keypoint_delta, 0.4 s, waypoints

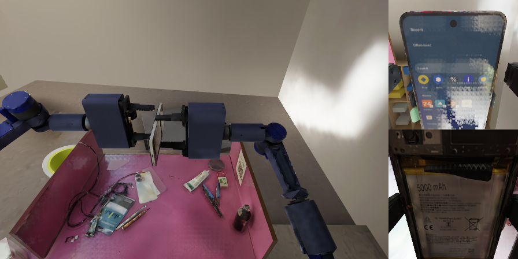R -70 280 367, -100 2 -1, 2 100 0, 75. L -105 280 406, 100 -2 2, -2 -100 0, 82. Base. Camera 710, 2 59 81, 100 -3 0

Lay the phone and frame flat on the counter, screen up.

R500500500500512500500489500 L505501499501499501501499501 B500500500
